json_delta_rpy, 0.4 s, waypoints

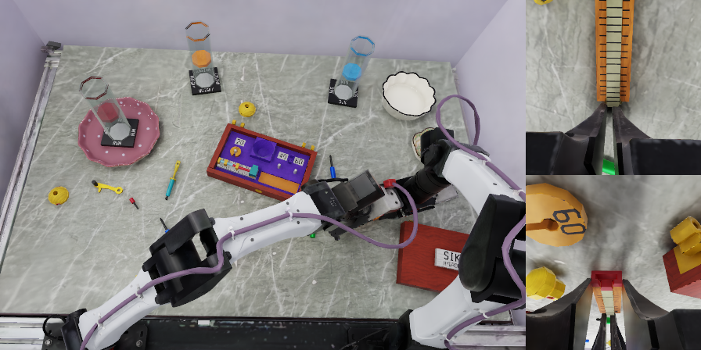R 293 -306 18, -4 12 -99, -94 -33 0, 28. L 259 -205 18, 19 -49 -85, -93 -36 0, 7. Camera 11 12 851, 40 -4 -92, 1 -100 5

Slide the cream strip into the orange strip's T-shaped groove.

{"right": {"position": {"x": -2.4, "y": 9.0, "z": 6.9}, "rotation": {"roll": 1.2, "pitch": 0.0, "yaw": 0.5}, "grip": 0.15}, "left": {"position": {"x": -2.3, "y": -11.5, "z": 9.6}, "rotation": {"roll": -2.5, "pitch": -1.1, "yaw": -1.1}, "grip": 0.07}}
